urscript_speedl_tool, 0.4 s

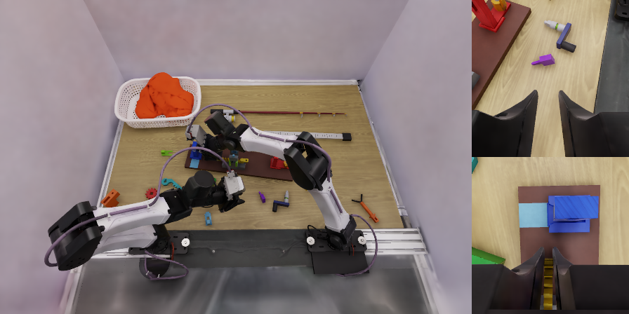R -114 890 504, -69 72 11, 14 -1 99, 10. L 22 833 313, 89 39 25, 27 1 -96, 27. Camera 938, 0 87 49, 100 -1 0

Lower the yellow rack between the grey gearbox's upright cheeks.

speedl(in_tool([0.000, 0.000, 0.000, 0.00, 0.00, 0.00]), a=5) # right
rq_move(229) # right
speedl(in_tool([0.000, 0.000, 0.000, 0.00, 0.00, 0.00]), a=5) # left
rq_move(175) # left
